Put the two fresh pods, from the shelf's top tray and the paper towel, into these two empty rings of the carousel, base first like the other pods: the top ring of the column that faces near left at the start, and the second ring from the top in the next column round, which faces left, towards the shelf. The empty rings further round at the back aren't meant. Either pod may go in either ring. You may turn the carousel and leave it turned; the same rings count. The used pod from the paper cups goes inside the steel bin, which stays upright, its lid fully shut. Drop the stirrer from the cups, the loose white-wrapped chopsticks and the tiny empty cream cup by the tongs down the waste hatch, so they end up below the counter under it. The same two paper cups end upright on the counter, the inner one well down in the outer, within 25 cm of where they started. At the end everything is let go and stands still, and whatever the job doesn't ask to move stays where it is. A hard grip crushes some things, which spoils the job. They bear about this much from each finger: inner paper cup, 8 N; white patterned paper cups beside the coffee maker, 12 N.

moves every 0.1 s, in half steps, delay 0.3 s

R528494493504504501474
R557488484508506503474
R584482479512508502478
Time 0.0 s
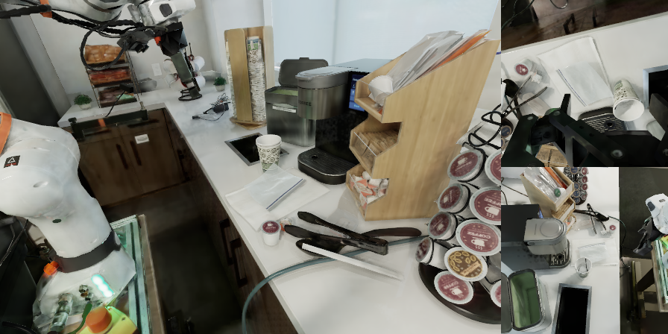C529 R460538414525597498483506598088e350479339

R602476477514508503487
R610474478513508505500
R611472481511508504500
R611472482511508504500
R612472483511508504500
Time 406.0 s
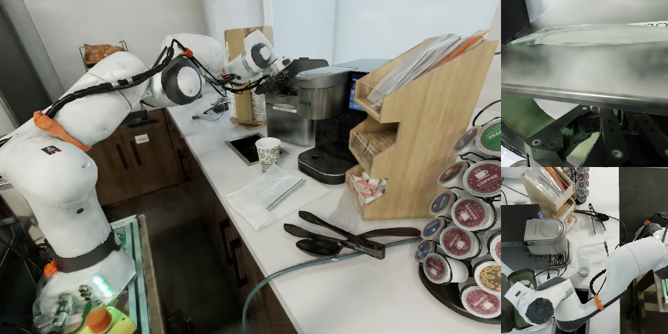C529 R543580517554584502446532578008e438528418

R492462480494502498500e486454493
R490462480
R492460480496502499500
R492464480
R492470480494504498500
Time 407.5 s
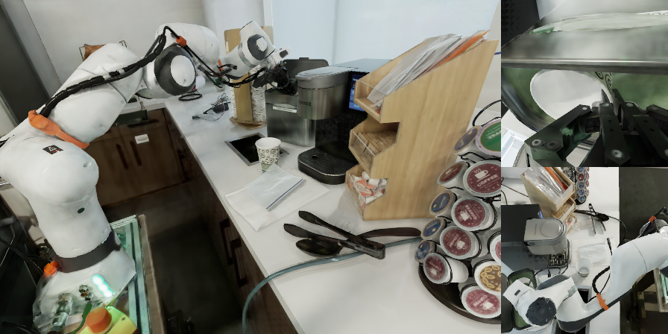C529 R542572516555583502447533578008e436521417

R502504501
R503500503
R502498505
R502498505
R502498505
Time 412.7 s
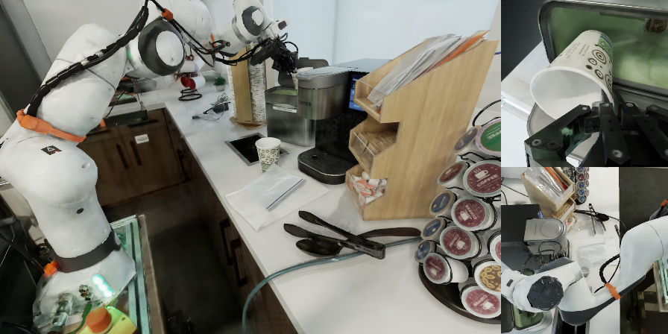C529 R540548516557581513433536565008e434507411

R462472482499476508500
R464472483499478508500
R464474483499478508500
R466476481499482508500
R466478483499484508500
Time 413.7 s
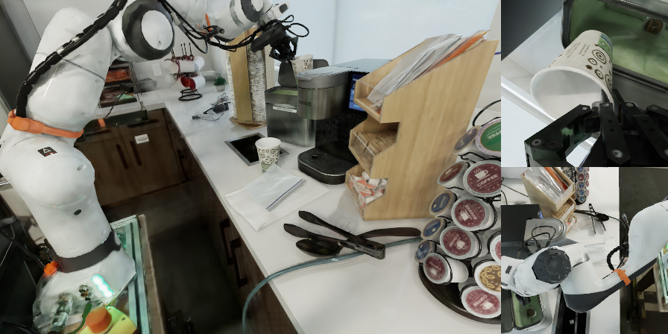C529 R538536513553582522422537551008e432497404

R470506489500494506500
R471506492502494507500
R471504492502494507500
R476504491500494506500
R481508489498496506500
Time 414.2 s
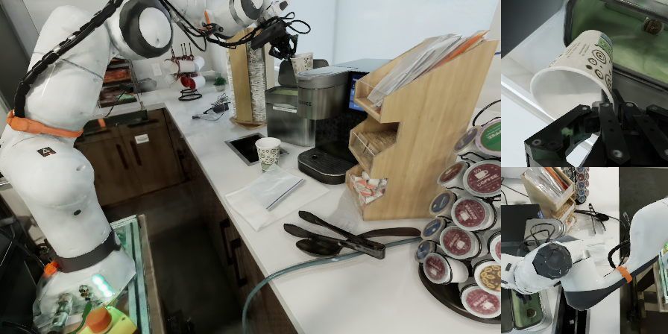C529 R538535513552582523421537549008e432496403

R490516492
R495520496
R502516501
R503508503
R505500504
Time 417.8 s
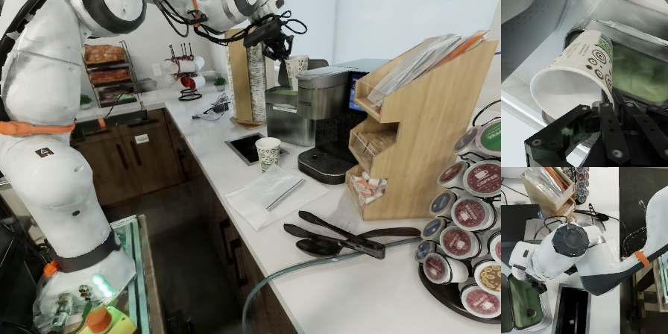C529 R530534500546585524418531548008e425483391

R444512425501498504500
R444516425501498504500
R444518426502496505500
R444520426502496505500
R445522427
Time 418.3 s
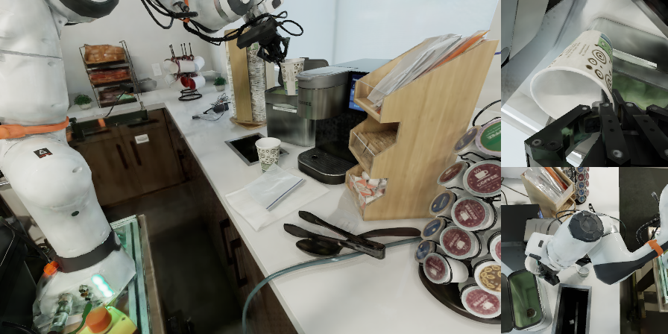C529 R524535489543587523417529548008e419477383

R445524427
R445526429
R444528431
R444530431
R444530431
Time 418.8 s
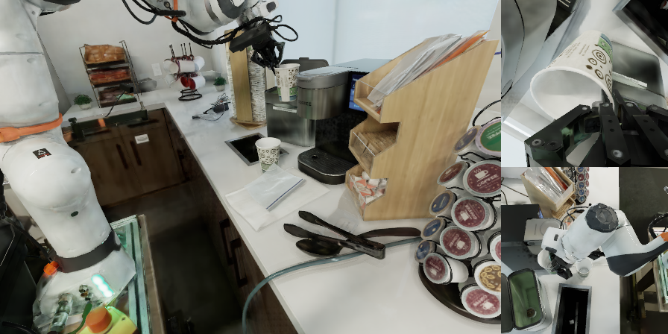C529 R519538480541588523416527547008e414472376

R445530429
R447530430
R447530428
R449530429
R449532429
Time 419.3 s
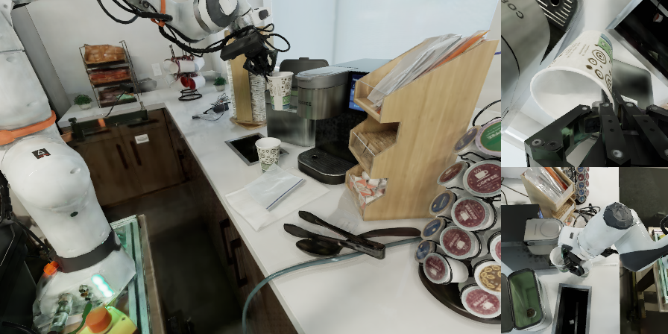C529 R511543471540589523415526547008e407469368

R451530429
R451530429
R455532435
R459532438
R466534447
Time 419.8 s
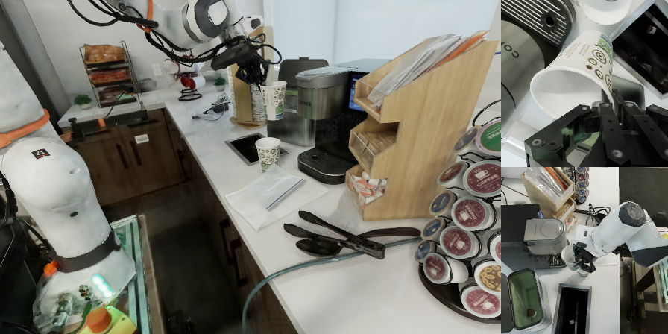C529 R504548462539589524415525547008e402467361

R471536456
R481528465
R484528473
R489526477
R490526480
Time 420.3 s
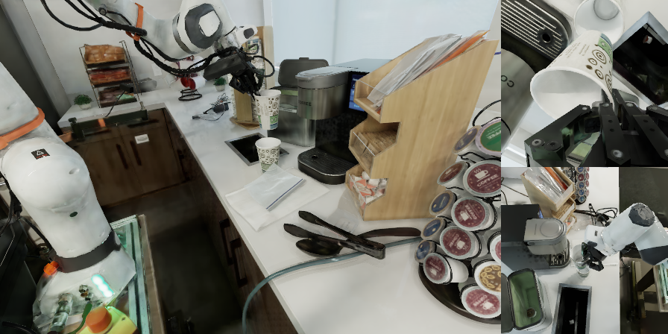C529 R499553456539589524415525546008e398466356

R492520482
R493520483
R495520485
R495524485
R496526488
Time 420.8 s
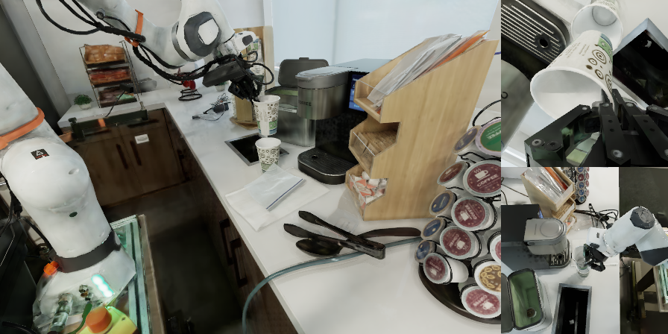C529 R498557454539589524415525545008e397466356

R496522488
R498518489
R498512489
R498510489
R497510490
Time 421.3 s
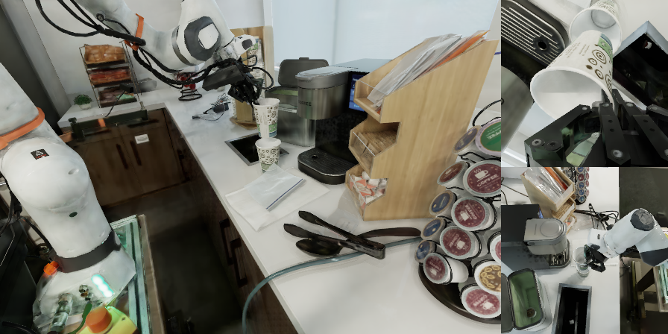C529 R498559454539589524415525545008e398466356

R497508490
R496506492
R496500494
R497496497
R497494497
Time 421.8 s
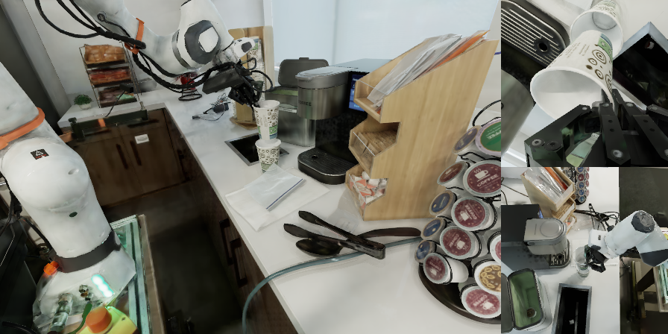C529 R498561453540588524415526546008e398466356

R497494497
R499496497
hold
hold
hold
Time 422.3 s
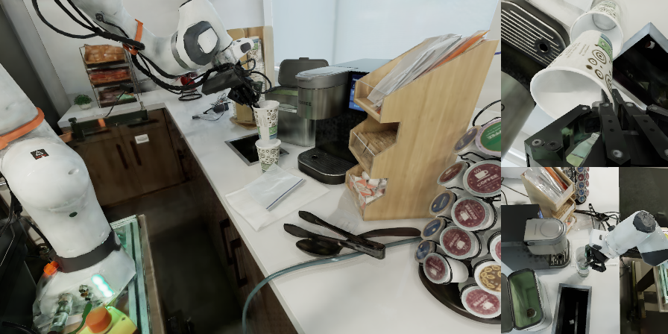C529 R498561453541588524416526547008e397466355

hold
R500518500
R501534498
R501548498
R504556501
R507560505
R508560507
R509560510
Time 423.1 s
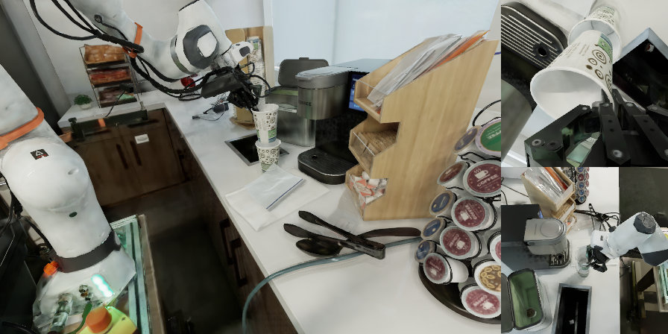C529 R497564451541588524415526546008e397466355

R509560510
R509544510
R507540509
R507536509
R507534509
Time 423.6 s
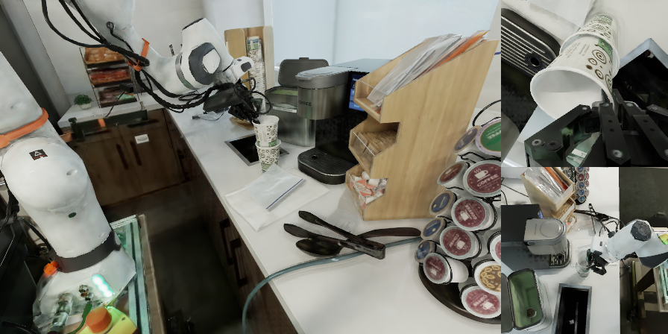C529 R497573451541588524415527546008e401467359

R507528509
R507526509
R507524509
R507524509
R505526508
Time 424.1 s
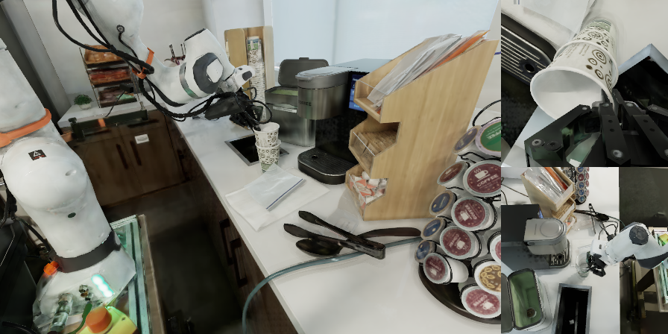C529 R497579451541588524415527546008e404467361

R505528508
R505524508
R507516509
R507510509
R507506509
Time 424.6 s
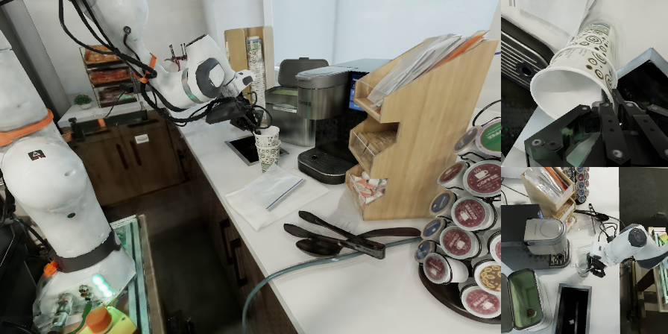C529 R497583451541588524415527546008e405468363

R507506509
R507506509
R505506508
R505504508
R504502508
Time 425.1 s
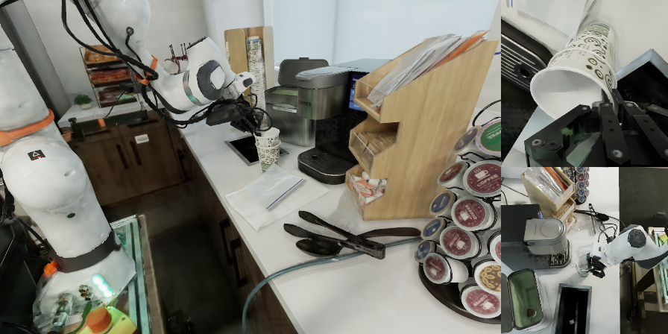C529 R497584451541588524415527546008e406468364

R504498506
R504496506
R503496503
hold
hold
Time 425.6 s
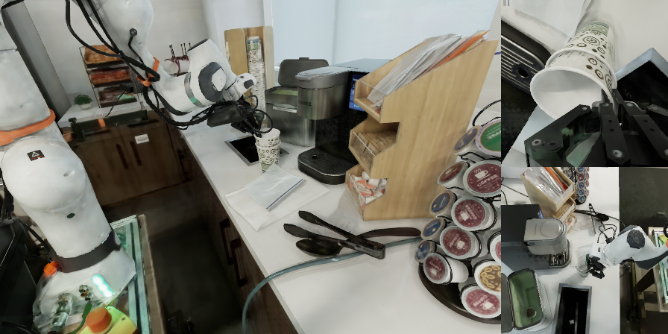C529 R497585452541588524415526547008e407468365

hold
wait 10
R499502497499500502519
R499500497500500500519
R500500500500500500515
R500500500500500500506
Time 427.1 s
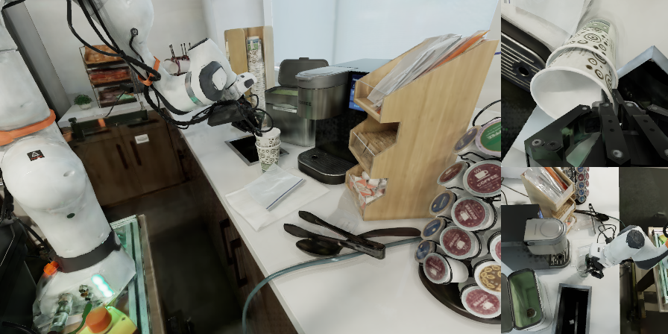C529 R498585452541588524416526547009e407468365

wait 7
R500484500
R500466500
R497446503
R492430505
R483418513
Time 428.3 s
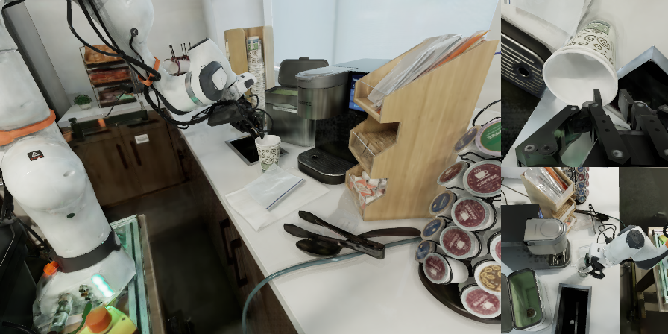C529 R498584452541588524416526547026e407468364

R475414516
R478436513
R483460507
R489482502
R492496499
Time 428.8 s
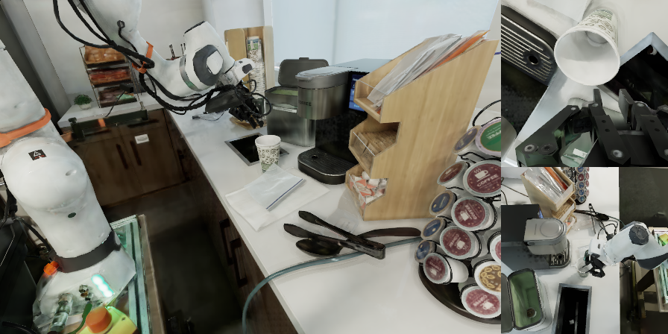C529 R497573454542588523416527548026e403467361

R492498499
R491498501
R493498502
R494498500
R496496499
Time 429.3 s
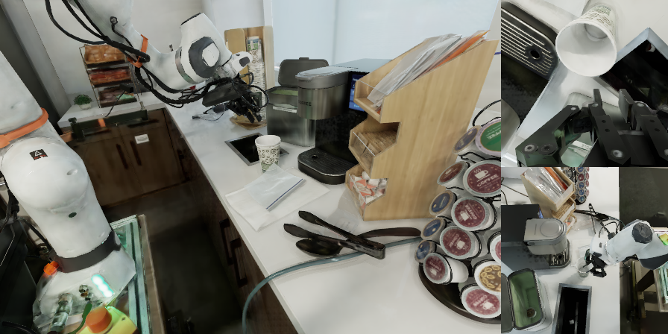C529 R496570454542588524416527548026e400467359

R499496497
R499498496
hold
hold
hold
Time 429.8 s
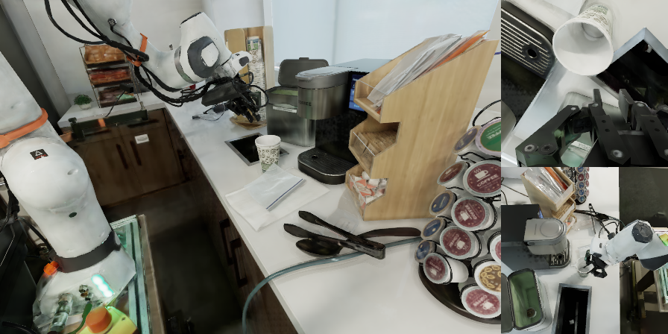C529 R495570455541588524415526546026e400467359

hold
hold
hold
hold
hold
hold
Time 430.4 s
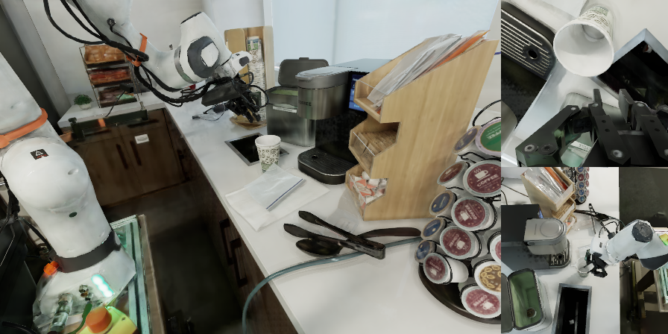C529 R495570454541588524415526547026e400467359

R514488526501486492540
R526476552499472485540
R526476552501474485540
R537470569500468481540
R547470581499462478540
R544480571500468483532
R550480580500464481523
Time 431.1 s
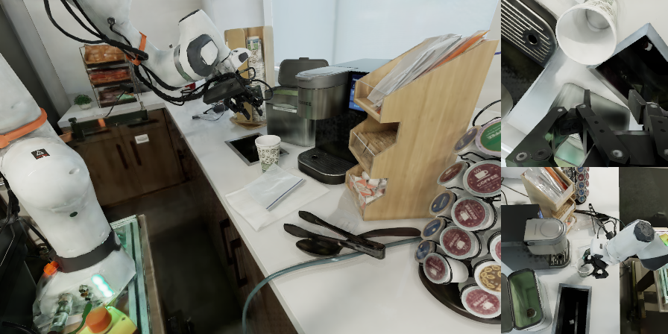C529 R496566458542586528413531538052e400467359

R553480589501460479514
R545484576502468484505
R547482581500466481500
R551478589501462479500
R545482576502470482500
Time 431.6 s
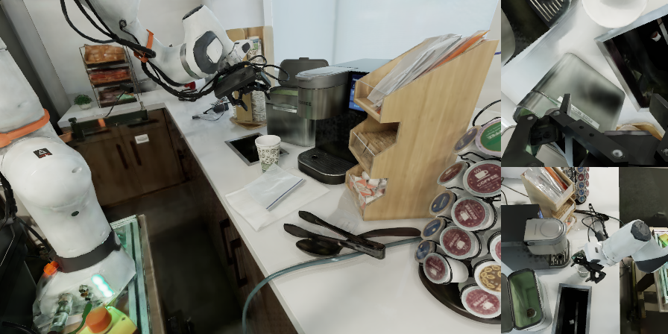C529 R501561468544582537410541517088e403467362

R549478583501466479500
R551476589500462477500
R542482577500470481500
R546480585500466481500
R550478592502462477500
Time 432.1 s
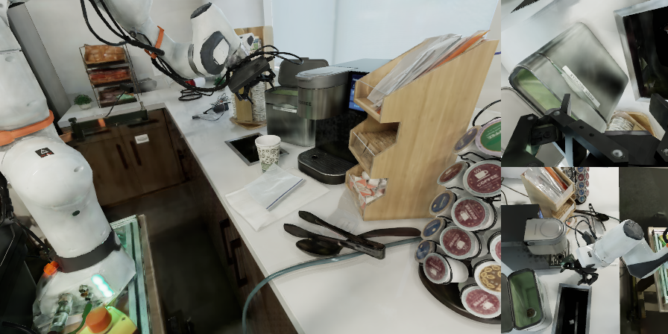C529 R506556478544577546414550498088e407469368

R545482576502470482500
R554480581503468480500
R556478586502464477500
R550482573502470482500
R556480582502470482500
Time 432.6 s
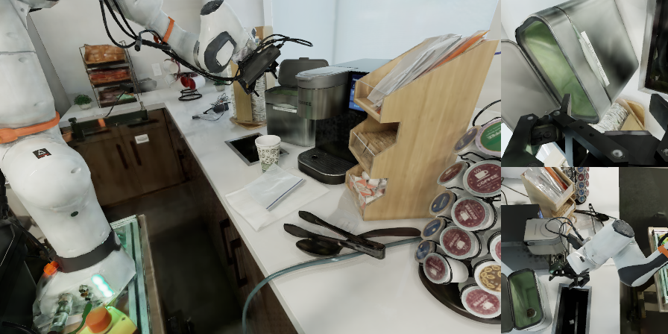C529 R510551489541573555422559479088e412471374

R558480587502468482500
R551486576503474486500
R556484582502472488500
R558482587502470488500
R555484577502474490500
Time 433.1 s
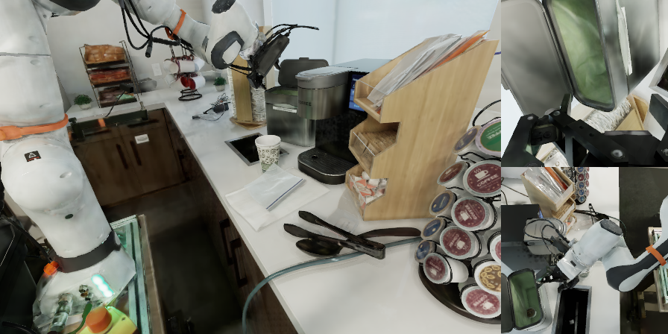C529 R515546501538568562436568464088e418474379

R561484584503476492500
R565486590503478492500
R563488584505482493500
R570490589504488495500
R577494592503492497500
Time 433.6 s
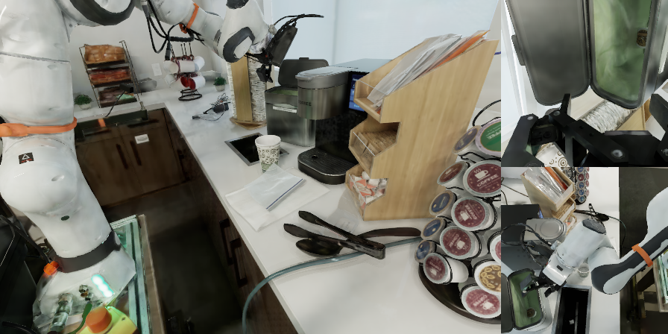C529 R520542511533566567448572454088e425479383

R584494598
R573500580
R578514579
R582526580
R580542573
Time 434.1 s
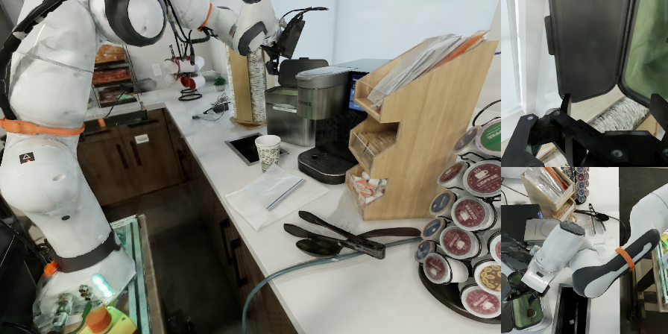C529 R528537526528565571456574450088e434489392

R579556565502506501500
R568560548502508501500
R559558532502508501500
R540540508502508501500
R523522489501508503500
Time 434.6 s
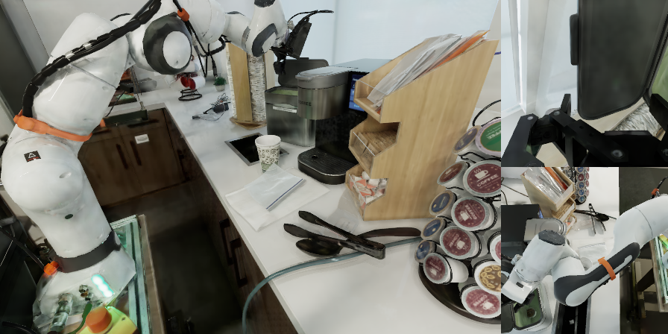C529 R535541537526565572457574449088e441503402

R508504473502508501500
R495494460502508501500
R483496447501508503500
R474498437499506502500
R468502431499506504500
